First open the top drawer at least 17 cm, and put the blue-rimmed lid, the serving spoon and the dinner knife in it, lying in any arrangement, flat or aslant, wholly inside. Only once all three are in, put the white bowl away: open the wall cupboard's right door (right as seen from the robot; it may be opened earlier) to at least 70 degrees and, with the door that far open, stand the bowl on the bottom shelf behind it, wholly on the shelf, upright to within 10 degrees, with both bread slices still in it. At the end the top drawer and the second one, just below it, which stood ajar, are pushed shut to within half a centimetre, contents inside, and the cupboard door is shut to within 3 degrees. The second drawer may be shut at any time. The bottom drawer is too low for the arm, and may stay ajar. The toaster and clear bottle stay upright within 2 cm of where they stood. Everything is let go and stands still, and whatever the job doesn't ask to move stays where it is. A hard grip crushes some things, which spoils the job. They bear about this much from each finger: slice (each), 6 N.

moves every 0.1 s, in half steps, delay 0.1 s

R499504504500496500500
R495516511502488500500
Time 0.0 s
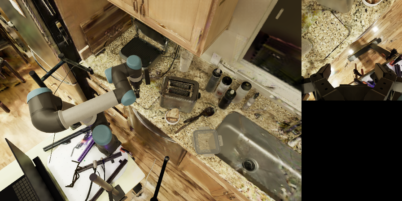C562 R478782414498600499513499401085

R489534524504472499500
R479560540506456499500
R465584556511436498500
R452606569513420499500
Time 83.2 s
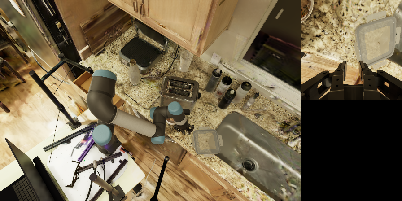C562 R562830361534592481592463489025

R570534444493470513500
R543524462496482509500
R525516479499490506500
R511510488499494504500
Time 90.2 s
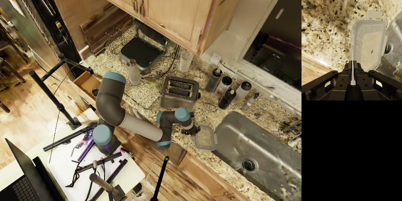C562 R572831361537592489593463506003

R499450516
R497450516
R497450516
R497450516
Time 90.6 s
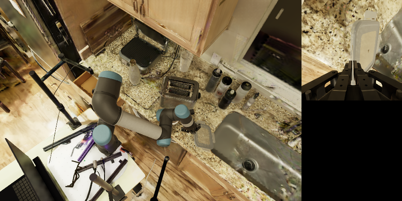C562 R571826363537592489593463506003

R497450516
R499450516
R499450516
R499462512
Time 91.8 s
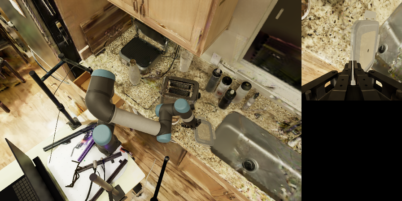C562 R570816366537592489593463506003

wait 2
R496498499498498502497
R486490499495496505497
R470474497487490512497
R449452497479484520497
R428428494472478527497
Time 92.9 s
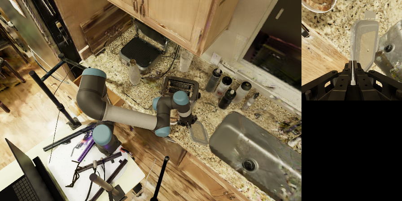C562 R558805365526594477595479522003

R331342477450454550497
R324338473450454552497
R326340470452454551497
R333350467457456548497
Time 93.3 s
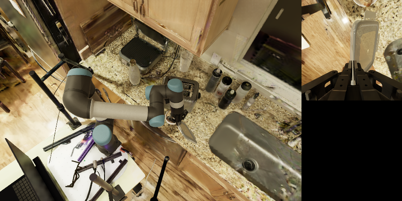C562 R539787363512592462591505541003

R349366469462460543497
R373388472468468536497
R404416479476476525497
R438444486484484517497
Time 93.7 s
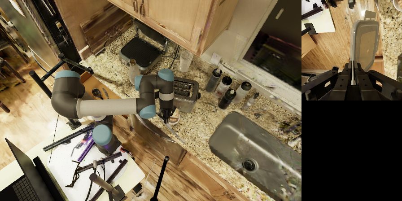C562 R521771359503585448580529552003

R463468492492490510497
R480482496497494505497
R490492498
R494496499
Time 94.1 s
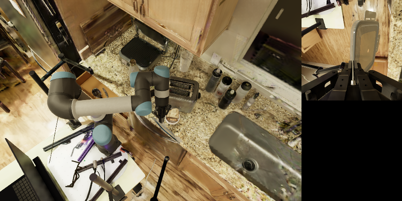C562 R516766358502583444576536555003

hold
hold
hold
hold
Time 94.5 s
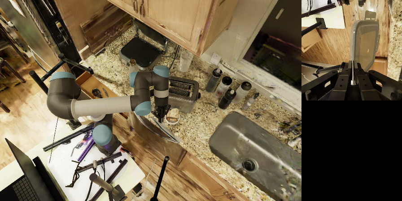C562 R515765358502583444575536556003

R498504508
R493514533504494501497
R480530571510486500497
R462548618518476502497
R437568666526466504497
R403584706533456507497
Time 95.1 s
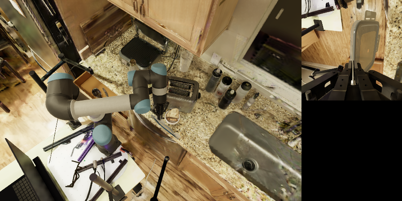C562 R513768365504585447572534560003

R415570670527464506497
R384580690533456509497
R348588704536450514497
R370572664530460513497
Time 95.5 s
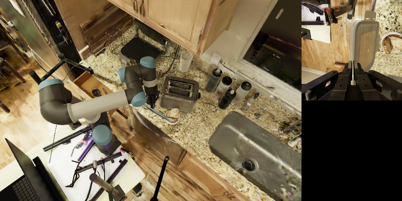C562 R502777387510591460560527576003

R327582679533452518497
R284588680536446522497
R317572642529456519497
R272578640531448525497
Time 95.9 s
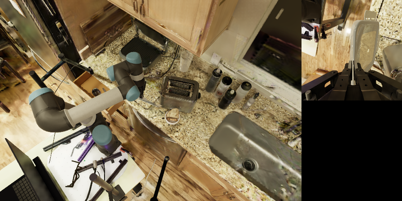C562 R483786409510596475542519589003

R327558597522462519497
R280564595525454526497
R240570582526448532497
R282558560521456527497
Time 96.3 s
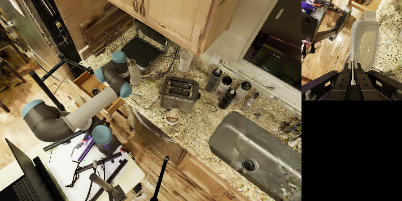C562 R459794424505599488522511597003

R246562544519450533497
R230560518519448535497
R283548507514458530497
R270548486513456532497
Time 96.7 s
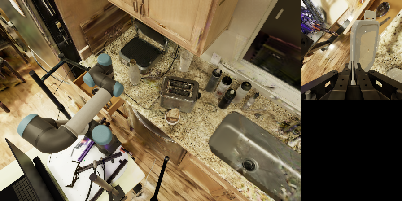C562 R429801430493600497501504600003

R272546466511456533497
R270544449509456535497
R285540436507458532497
R318532435504464528497
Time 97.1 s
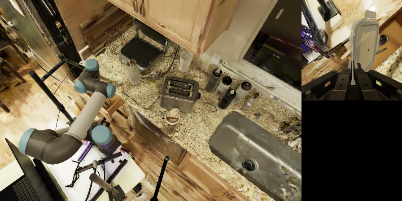C562 R402806428480598499482497598003

R367524446502472521497
R414516461501482515497
R450512475500490508497
R474508486499494504497
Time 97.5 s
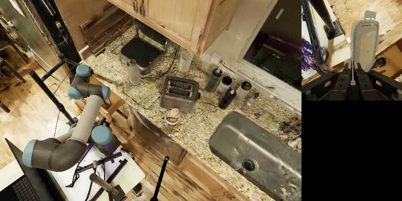C562 R384808421471596498471493595003

R487506493
R493506496
R497504497
R498504500
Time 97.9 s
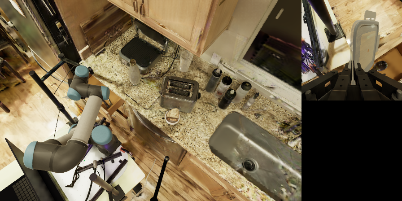C562 R382809420470595497469493595003

R498504500
hold
hold
hold
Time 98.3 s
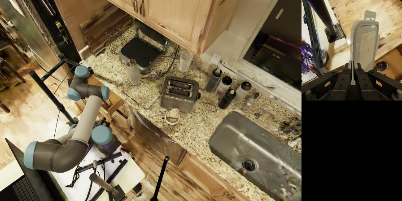C562 R381809420470595497469493595003

hold
R503502503500502500497
R506510511500506498497
R511524525501512494497
R515542542500520490497
R522560558501528486497
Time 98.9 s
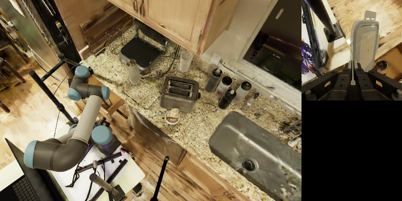C562 R382811421471596498471493595003

R525576571500536484497
R527592582502544480497
R528604586503550478497
R528616588505556477497
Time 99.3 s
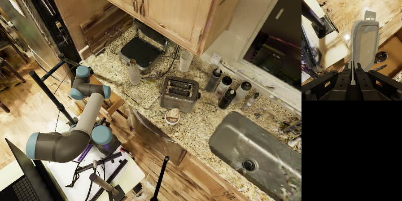C562 R384819429477597501484495599003

R528622586507560477497
R525626581511564478497
R523626573515566481497
R521624564516568481497
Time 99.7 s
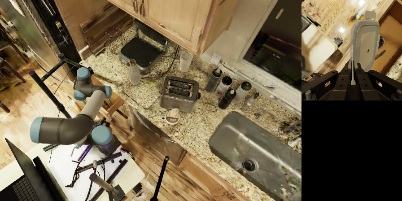C562 R388834440488599508508493599003

R519618553520566484497
R517610543521566486497
R515598532521562488497
R513586523520558492497
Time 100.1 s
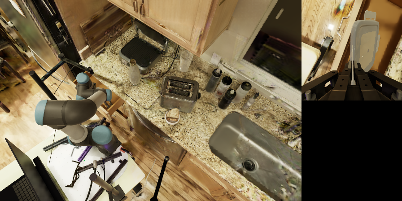C562 R390848447498598517534484593003

R511574515520552494497
R510560508519544496497
R507546504515536497497
R506532501513526499497
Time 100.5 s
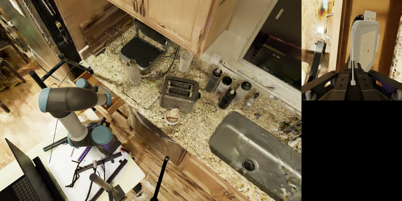C562 R391858449506597525553476581003

R504520501509516498497
R504512501504510499497
R502506500
hold
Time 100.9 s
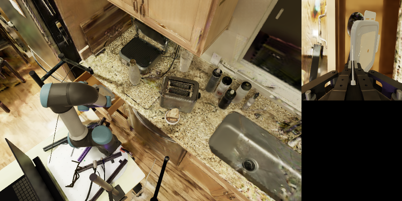C562 R392861449508596528559472576003

hold
hold
hold
hold
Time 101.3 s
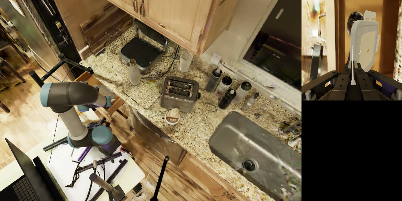C562 R392861449509596528560472575003

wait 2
R506504511500502498497
R510510521
R516516530501504496497
R519520535501506496497
R522522540501508494497
R522522540503508495497
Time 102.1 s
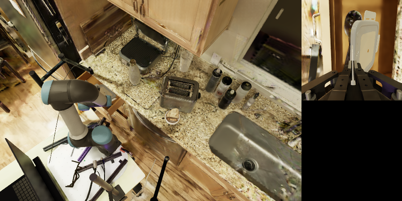C562 R393863452511595528561471574003

R522522540503508495497
R522524540503508495497
R520528537501508494497
R518524531501506496497
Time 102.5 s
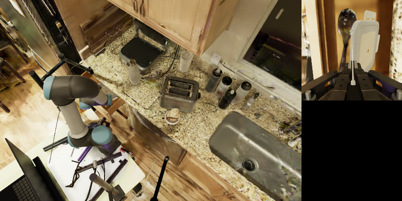C562 R396866456514595529562469572003

R516528528501504496497
R517530526501504496497
R514526521
R514532521501502496497
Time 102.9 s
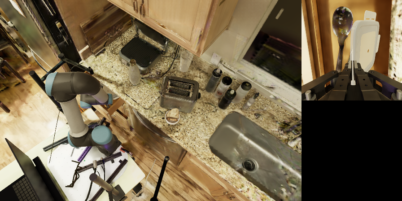C562 R397869459516595528563468571003

R512534519501502494497
R513540517
R513542517501502494497
R511544517
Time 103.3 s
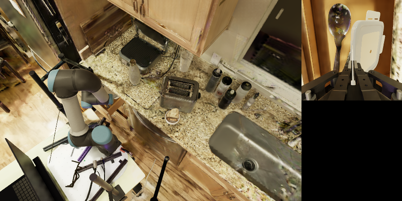C562 R399873461518594529563466570003

R511544517501502494497
R509542516
R508534512
R508532512501500496497
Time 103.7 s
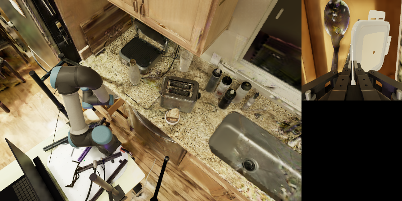C562 R400878463521594529563465570003

R506530510
R506528510
R506526510501500496497
R506524510
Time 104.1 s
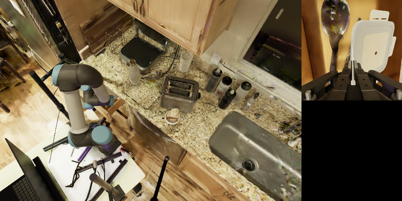C562 R401882464522593529562464569003

R506522510
R504520509
R504520509
R503518507500500498497
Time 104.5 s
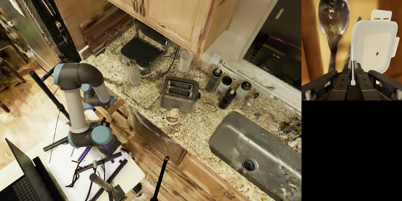C562 R402885465523593529562463569003

R503516507
R503514507
R503512505
R503512505500500498497
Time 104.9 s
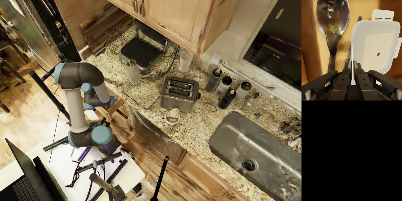C562 R402887465524593529562463569003

R503510505
R503510505
R503508505
R501508504
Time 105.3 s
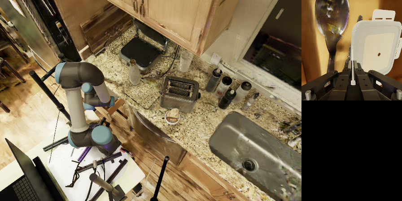C562 R402888466524593529562462569003

R501508504
R501508504
R503508505500500498497
R503508505
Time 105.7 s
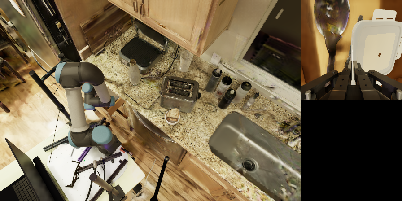C562 R402889466524593529561462569003

R503508505
R501508504
R501508504
R501506504500500498519
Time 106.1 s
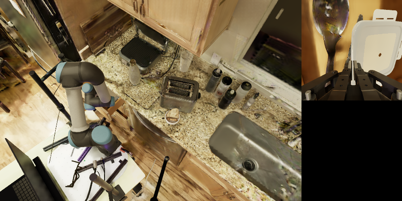C562 R403890466525592529561462569003

R499504504500500498519
R500502502500500500519
R500500502500500500519
R500500502500500500512
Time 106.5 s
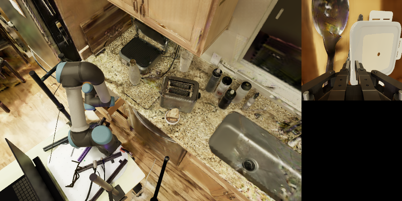C562 R403890466526592529561461569016

hold
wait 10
R500498498498498500500
R501494496496494499500
R500486492492486498500
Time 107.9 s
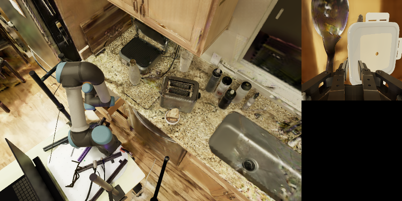C562 R403890467526592529561461569022

R501474488489476495500
R500462482485468495500
R499452475481458494500
R499444467477450493500
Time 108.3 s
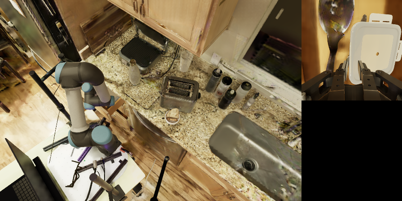C562 R402888465525593527554464576022

R499436459473442492500
R499432451469434493500
R499428440467428493500
R499424432466422495500
